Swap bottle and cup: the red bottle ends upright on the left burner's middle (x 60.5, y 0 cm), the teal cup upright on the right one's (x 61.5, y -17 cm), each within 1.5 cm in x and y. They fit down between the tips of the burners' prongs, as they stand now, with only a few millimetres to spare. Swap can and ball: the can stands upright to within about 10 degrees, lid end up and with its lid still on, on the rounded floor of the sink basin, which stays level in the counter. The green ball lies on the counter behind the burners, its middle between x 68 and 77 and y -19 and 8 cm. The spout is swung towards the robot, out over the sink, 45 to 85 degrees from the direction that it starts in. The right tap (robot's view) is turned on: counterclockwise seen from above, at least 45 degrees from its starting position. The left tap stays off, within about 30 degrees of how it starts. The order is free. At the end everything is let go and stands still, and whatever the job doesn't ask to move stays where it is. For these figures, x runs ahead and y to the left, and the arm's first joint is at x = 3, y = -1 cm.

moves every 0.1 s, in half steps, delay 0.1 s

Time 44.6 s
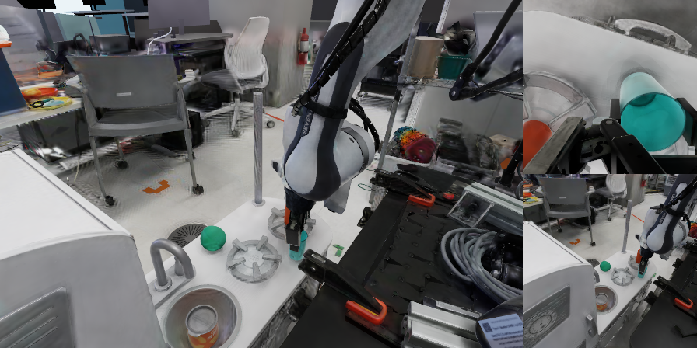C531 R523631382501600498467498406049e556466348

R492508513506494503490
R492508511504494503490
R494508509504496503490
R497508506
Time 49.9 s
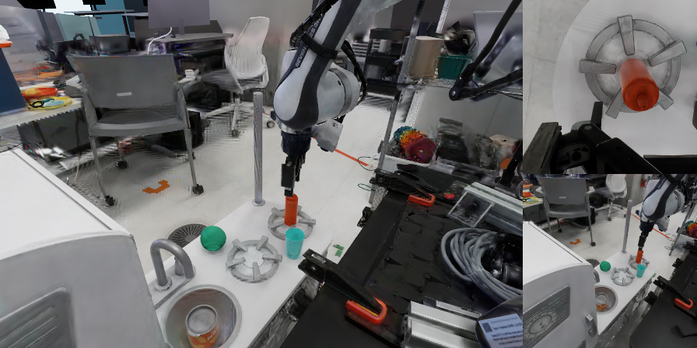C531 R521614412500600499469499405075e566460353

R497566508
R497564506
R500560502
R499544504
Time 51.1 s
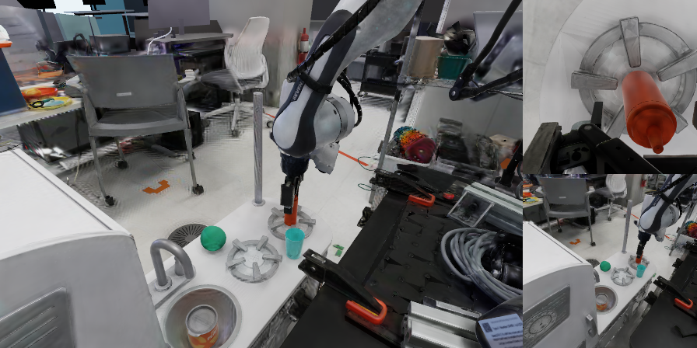C531 R521626412500600499469499405075e565471354

hold
hold
hold
hold
R500498500500502500460
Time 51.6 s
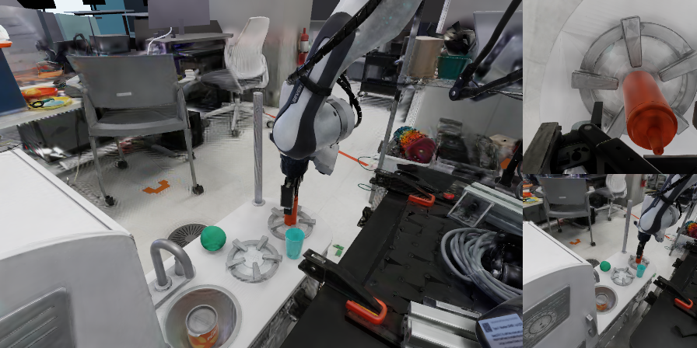C531 R521626412500600500470500405075e564471354

R500498500500502500460
R500498498500502500460
R500498498500502500460
R500498498500502500460
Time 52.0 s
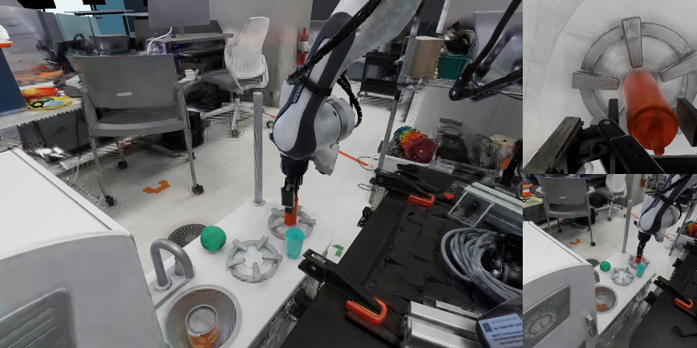C531 R521626412500600500470500405046e564471354

R500498498500502500460
R500500498500502500466
R500500498500502500467
R500500498500502500467
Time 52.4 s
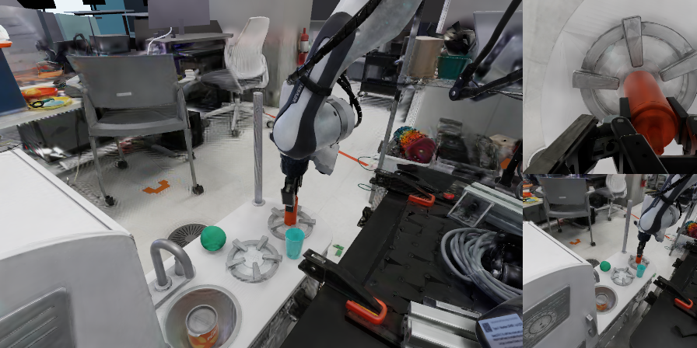C531 R521626412500600500470500405034e564471354

hold
hold
hold
hold
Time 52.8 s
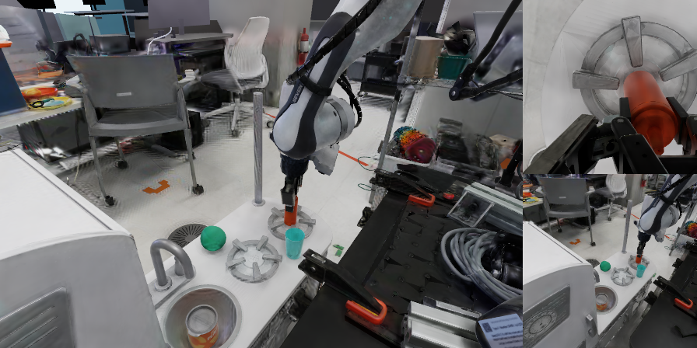C531 R521626412500600500469500405034e564471354

R501468484
R501438472
R470424440
R442418413
R414434384
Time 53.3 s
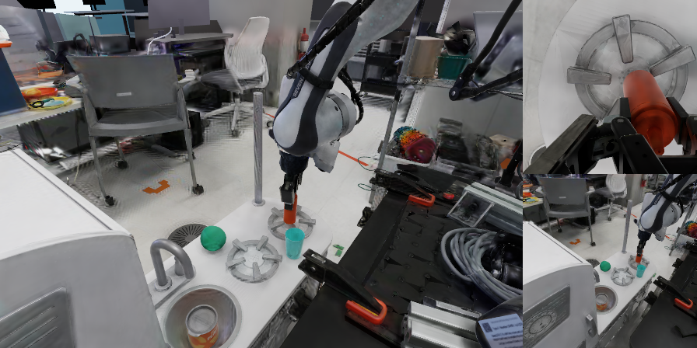C531 R519621409500600501469501405034e562466352

R399454363
R396472359
R399484363
R432510397
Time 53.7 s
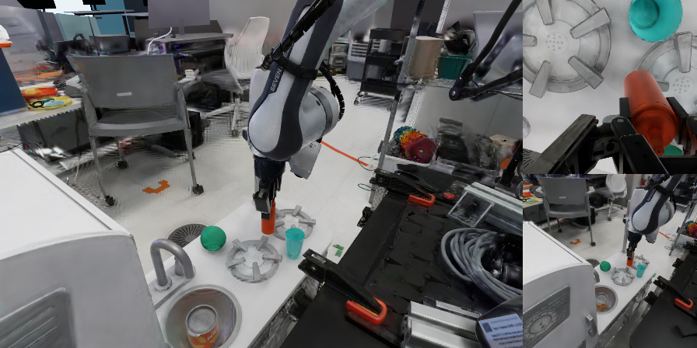C531 R503616389500600500470500405034e554459343

R461534431
R489532470
R505526497
R507516509
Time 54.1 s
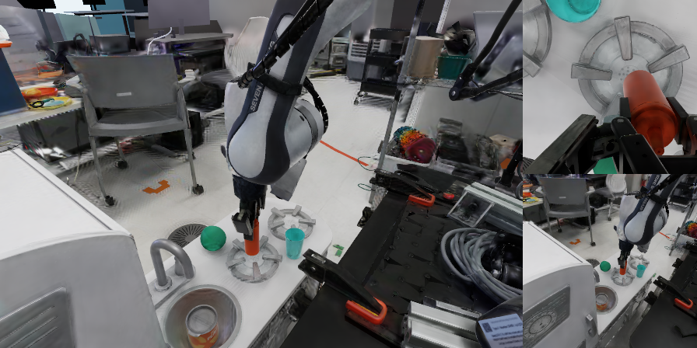C531 R495618376501600500470500405034e547460337

R500508512
R494504509
R491502505
R491502505
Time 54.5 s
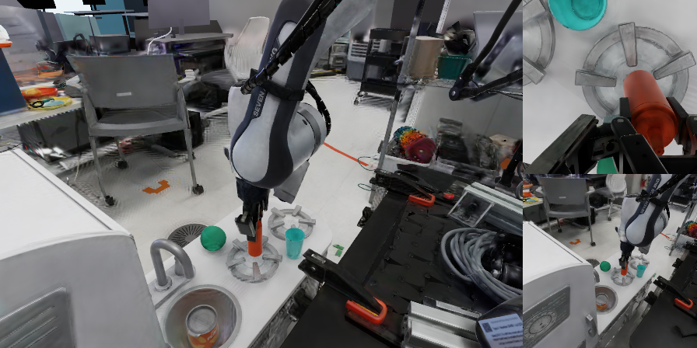C531 R497619377501600501469501405034e547461337

R493504503
R496504501
R498506500
R498504498
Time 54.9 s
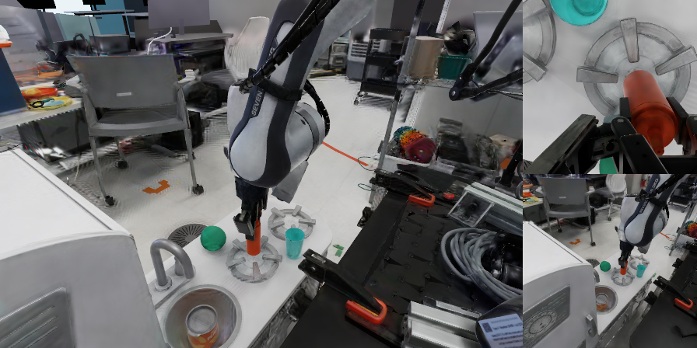C531 R496620378500600501468501405034e547461337

hold
hold
hold
hold
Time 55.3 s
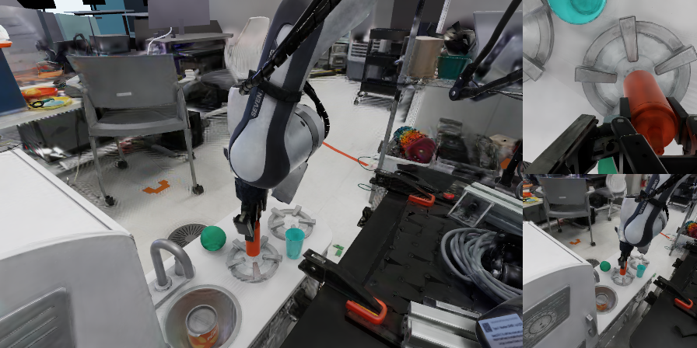C531 R496620378500600500469500405034e547462338

hold
hold
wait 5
R499506504
R499512508
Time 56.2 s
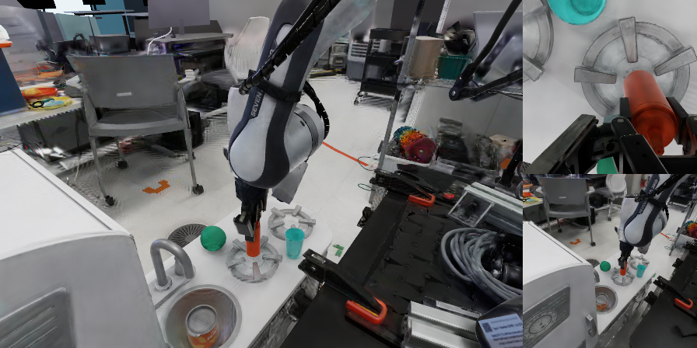C531 R496620378500600500469500405034e547462338

R499520508
R499530506
R502536502
R502538498
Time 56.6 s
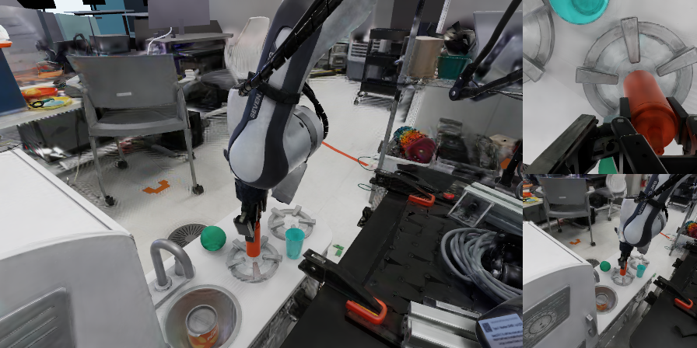C531 R496622378501600500469500405034e547463338

R500530500
R497520504
R495512505
R495508505
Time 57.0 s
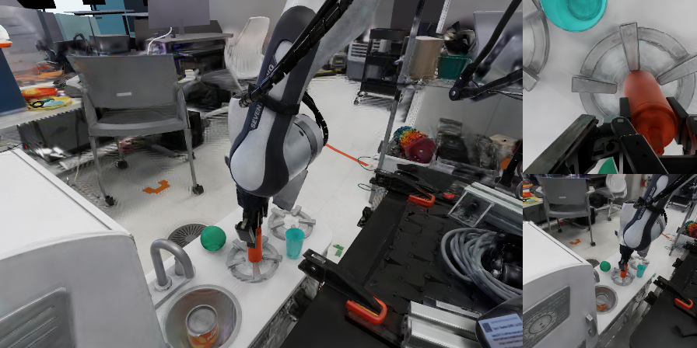C531 R497625378501600499469499405034e547466338

R495506505
R497506504
R497506504
R500504502
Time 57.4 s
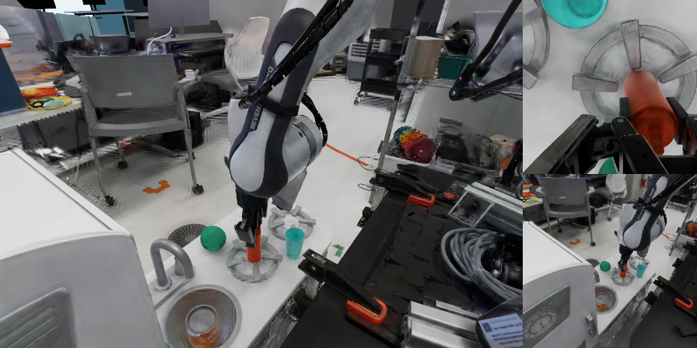C531 R496625378501600499469500405034e547467338

hold
hold
hold
hold
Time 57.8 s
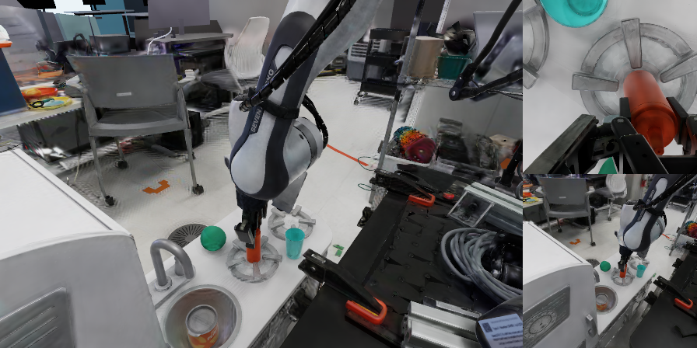C531 R496626378500600500469500405034e546467338

hold
R502500500500500500540
R502500500500500500540
R502500500500500500540
R500500500500500500532
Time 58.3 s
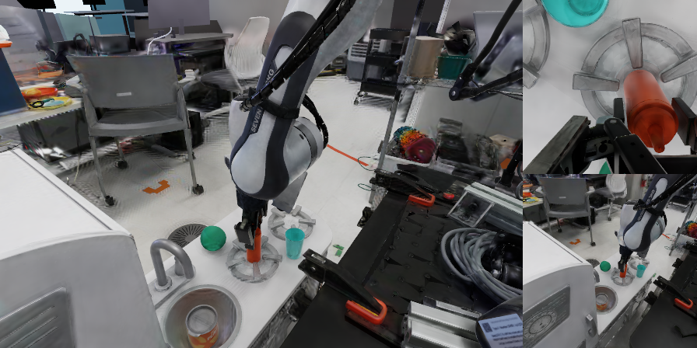C531 R496626378500600500469500405053e547467339

R500500498500500500522
R500500498500500500513
hold
hold
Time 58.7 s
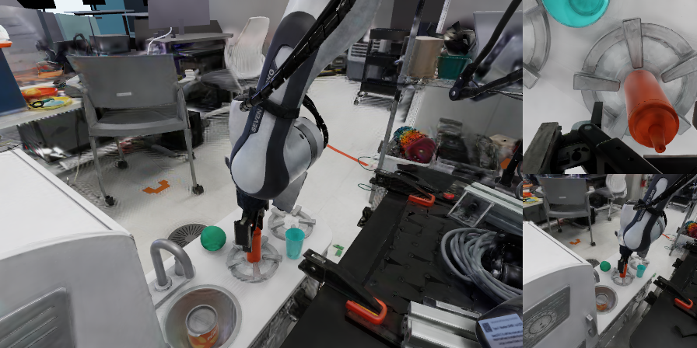C531 R496626378500600500469500405075e547467339

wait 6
R507472493
R515446486
R529416485
R540394482
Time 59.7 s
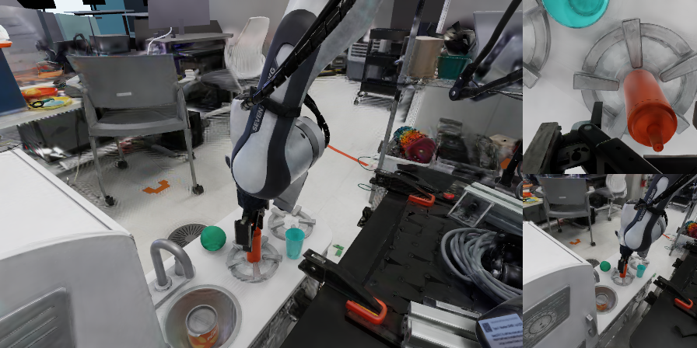C531 R496624378499600500469500405075e547465338

R573406486
R603430489
R622478512
R626516537
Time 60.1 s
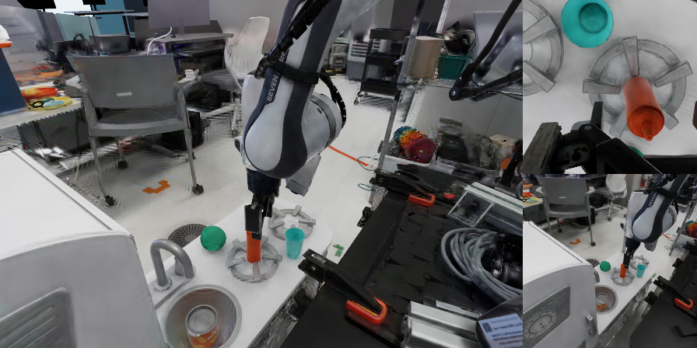C531 R504615377499600500468500405075e551455339

R606534542
R584538541
R549528524
R521516510
